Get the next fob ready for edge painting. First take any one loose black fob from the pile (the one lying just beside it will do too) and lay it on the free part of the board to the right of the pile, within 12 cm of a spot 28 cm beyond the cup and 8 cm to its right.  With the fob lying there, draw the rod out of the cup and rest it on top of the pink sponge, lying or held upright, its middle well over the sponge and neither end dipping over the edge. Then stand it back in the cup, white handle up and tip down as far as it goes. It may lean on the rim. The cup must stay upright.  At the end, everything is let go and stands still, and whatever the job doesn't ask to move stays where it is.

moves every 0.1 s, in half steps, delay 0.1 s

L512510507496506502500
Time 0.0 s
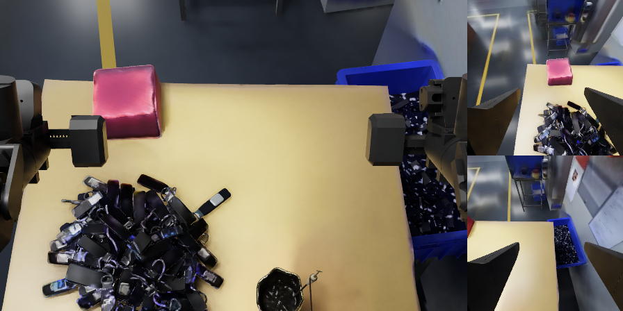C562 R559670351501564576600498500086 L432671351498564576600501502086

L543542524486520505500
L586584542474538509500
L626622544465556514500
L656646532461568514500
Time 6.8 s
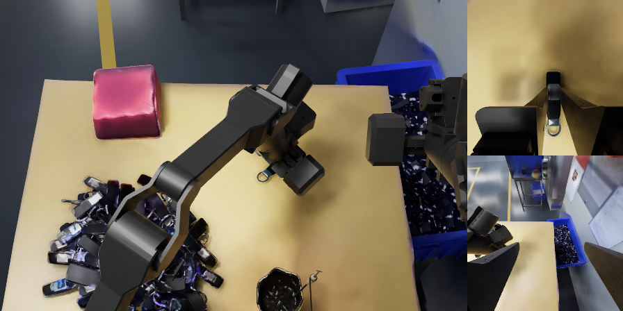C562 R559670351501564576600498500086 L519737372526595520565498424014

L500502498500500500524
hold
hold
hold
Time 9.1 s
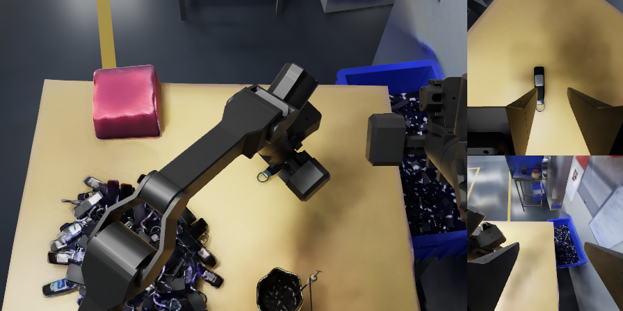C562 R559670351501564576600498500086 L520724364529593523563500422040

L524434421515512487500
L517434411515512487500
L511436403515512485500
L503440398515512483500
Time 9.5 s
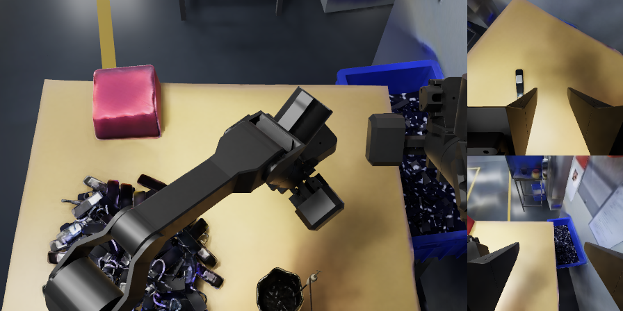C562 R559670351501564576600498500086 L524711348539587530556503417040

L497446394515512481500
L488454392515514481500
L483464395513514481500
L477474401513512481500
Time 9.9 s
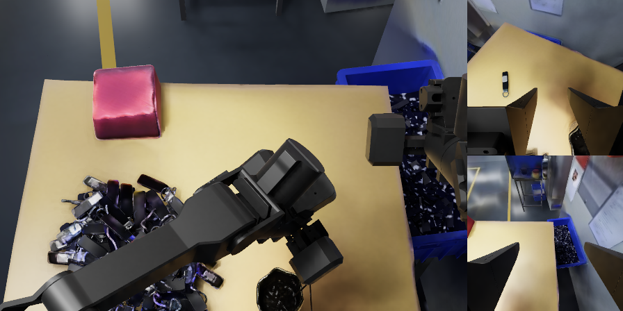C562 R559670351501564576600498500086 L523700327552578535549506413040

L473480409511512481500
L472490419509510484500
L472496429507510484500
L475500439505510486500
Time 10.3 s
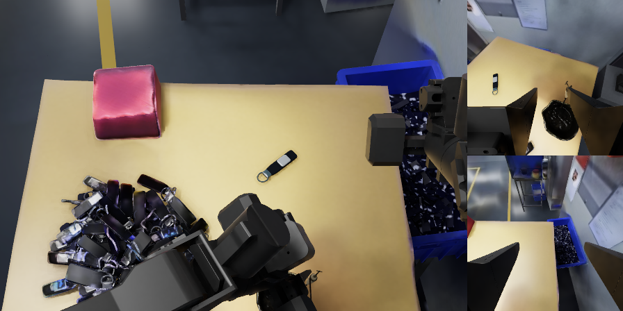C562 R559670351501564576600498500086 L518696309564568536543507410040

L478502453505508488500
L484504465504506492500
L491504480
L496500494
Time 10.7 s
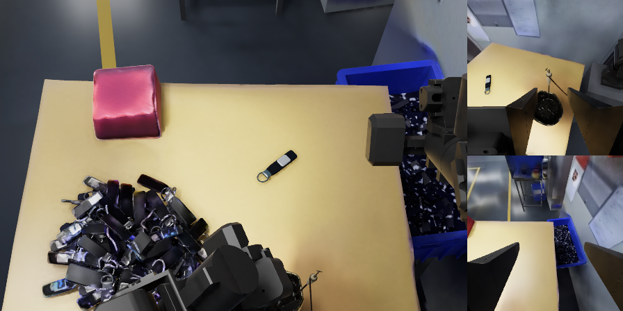C562 R559670351501564576600498500086 L515696301571562534538507408040

hold
hold
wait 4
L508508504500498498500
L517516511
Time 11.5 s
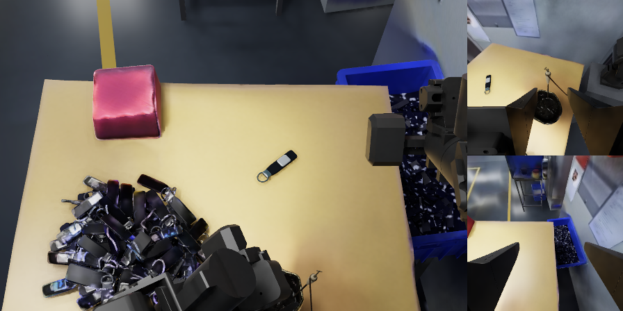C562 R559670351501564576600498500086 L514696300571561535539507408040

L521518513500498496500
L521520513
L519520513498498496500
L521518511
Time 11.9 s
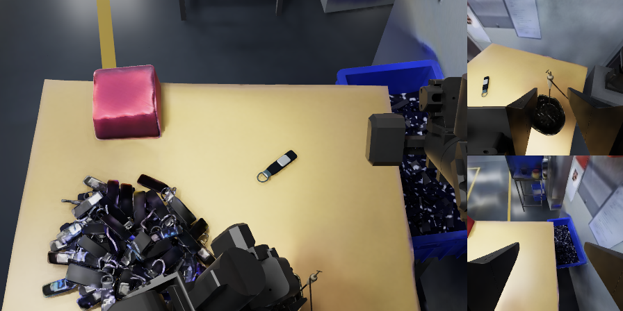C562 R559670351501564576600498500086 L518700303572560536540506409040

L521518511
L523516511
L521518513500498498500
L523516511
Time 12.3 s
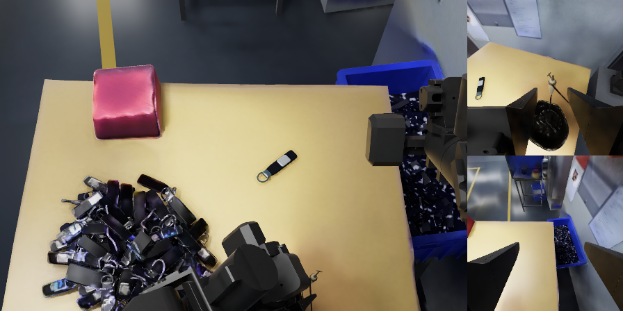C562 R559670351501564576600498500086 L522704305572559536541505409040

L512512507
L510506503
L508506506
L506504504500500500460
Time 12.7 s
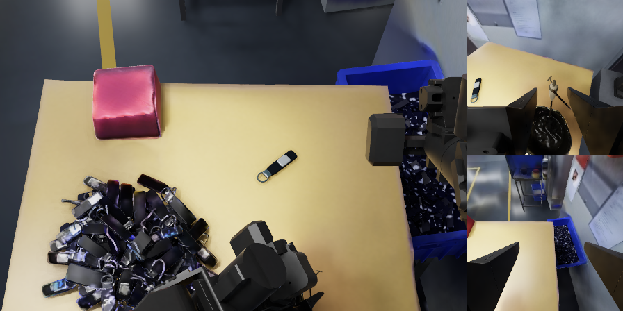C562 R559670351501564576600498500086 L525706307572559536542505409040

L502502502500500500460
L500500500500500500475
L500500500500500500493
L500502500500500500494
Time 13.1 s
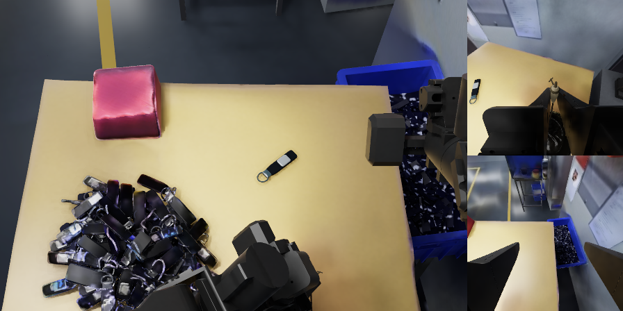C562 R559670351501564576600498500086 L525706307572559536542505409006

L500500500500500500494
L500488500
L500476500
L498468500
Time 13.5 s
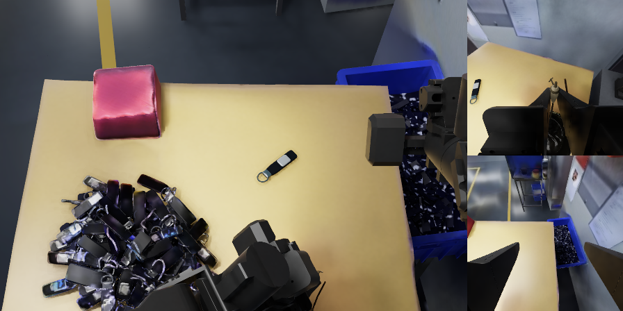C562 R559670351501564576600498500086 L525705307572559536542505409006

L500480500
L498482500
L498476498
L498468500
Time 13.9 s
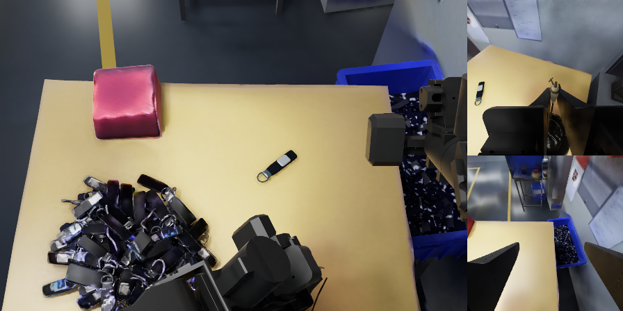C562 R559670351501564576600498500086 L525701307572559536542505409006

L498468500
L496470500
L496468500
L498470500
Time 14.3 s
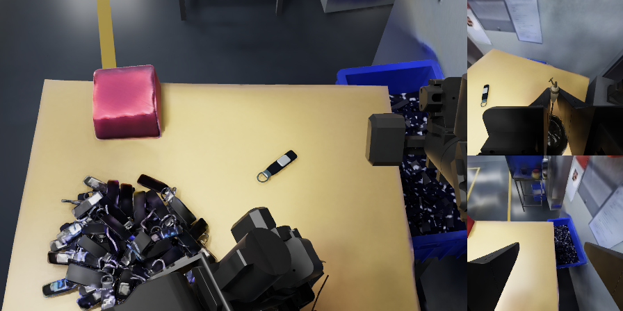C562 R559670351501564576600498500086 L525695307572559536542505409006

L498478498
L498480500
L498476500
L498468500
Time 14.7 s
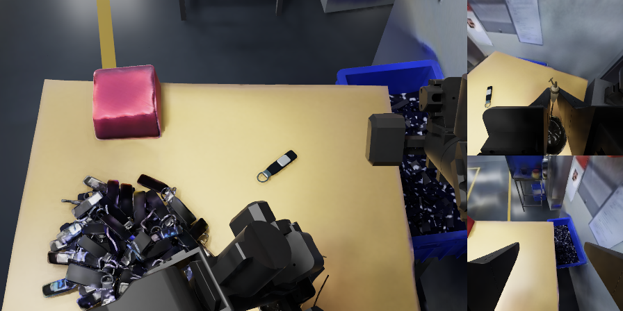C562 R559670351501564576600498500086 L524690307572559536542504409006

L498468498
L498468500
L498468500
L498470500
